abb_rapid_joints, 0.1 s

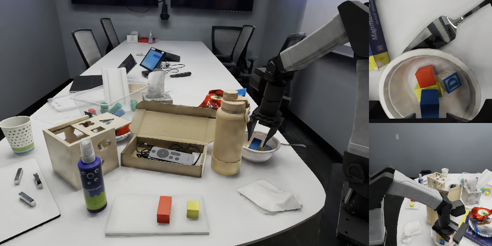R joints -32 104 66 -45 0 57, 291 -136 73, 10 -7 -99, -99 -3 -10, 48. Camera 111 554 458, 51 -74 -44, -82 -58 3
MoveAbsJ [-31.5,103.7,66.1,-45.3,0.3,56.8], vmax, fine, tool0;
g_MoveTo 48.2;

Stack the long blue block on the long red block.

MoveAbsJ [-31.0,106.0,64.2,-40.9,1.2,56.8], vmax, fine, tool0;
g_MoveTo 48.6;
